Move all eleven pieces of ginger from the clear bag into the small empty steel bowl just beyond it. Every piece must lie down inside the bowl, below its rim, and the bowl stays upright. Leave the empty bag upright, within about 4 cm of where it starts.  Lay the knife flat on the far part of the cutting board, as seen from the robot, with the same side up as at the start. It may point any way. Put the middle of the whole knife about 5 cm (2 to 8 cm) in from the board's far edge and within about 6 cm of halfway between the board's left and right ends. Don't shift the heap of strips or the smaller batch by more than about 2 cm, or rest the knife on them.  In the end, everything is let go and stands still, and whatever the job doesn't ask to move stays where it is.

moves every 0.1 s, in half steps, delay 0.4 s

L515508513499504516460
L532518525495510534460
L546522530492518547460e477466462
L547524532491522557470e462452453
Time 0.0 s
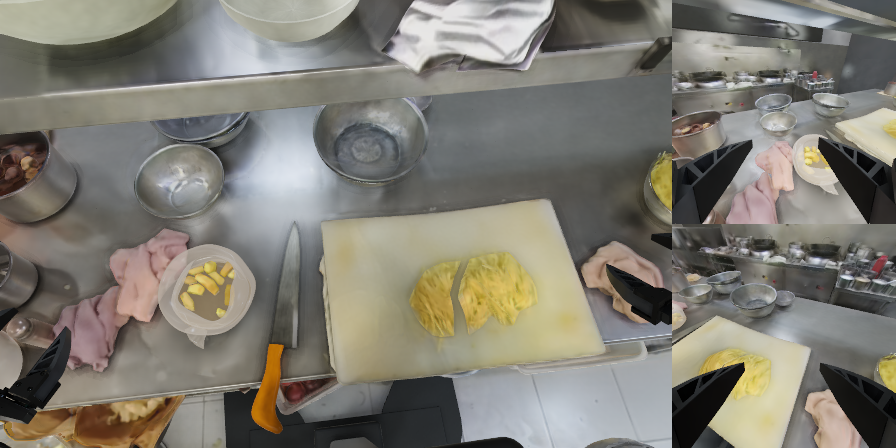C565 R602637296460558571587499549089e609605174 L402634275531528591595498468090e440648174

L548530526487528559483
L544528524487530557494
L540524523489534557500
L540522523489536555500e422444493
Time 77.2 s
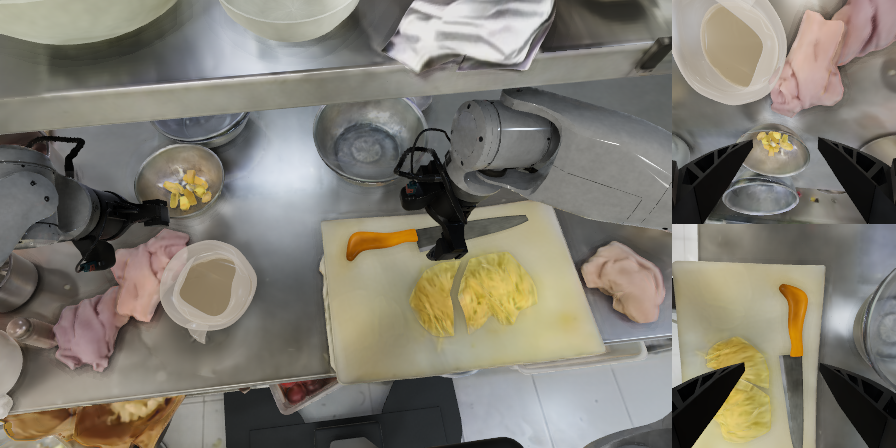C565 R537661316483599498488500599089e610583273 L415660321505594534401508491089e391565229

hold
hold
hold
hold
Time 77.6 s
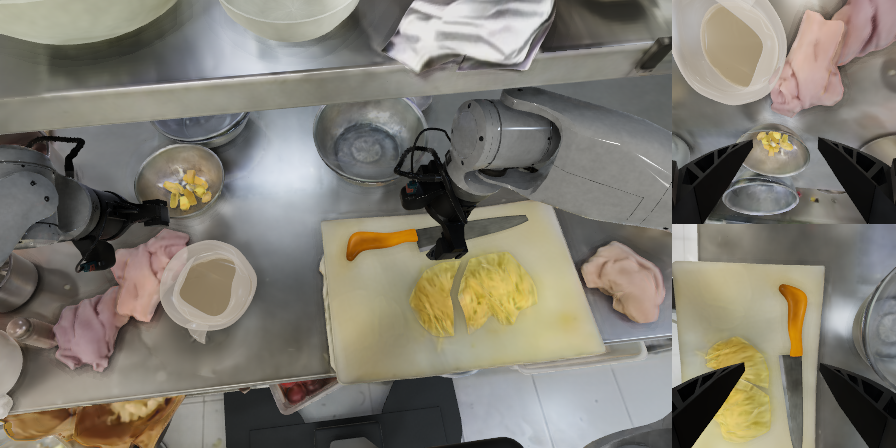C565 R537660317483599498487500599089e610583273 L415660321505594534401508491089e391565229

hold
hold
hold
hold
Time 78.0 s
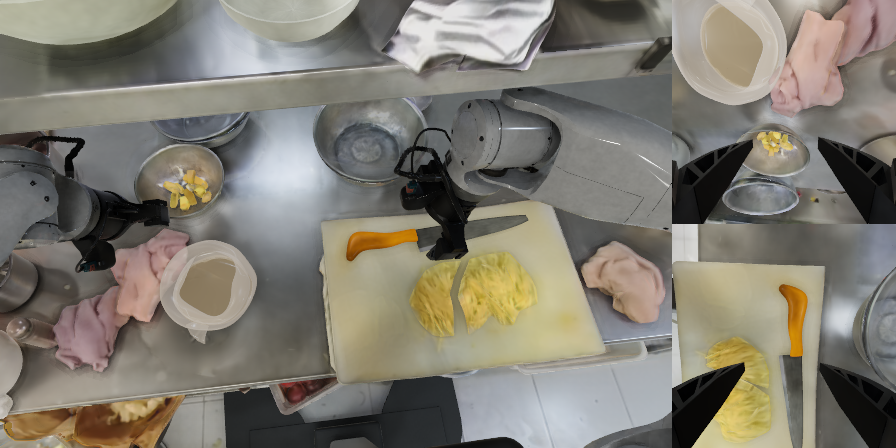C565 R537660316483599498487500599089e610583273 L415660321505594534401508491089e391565229

done
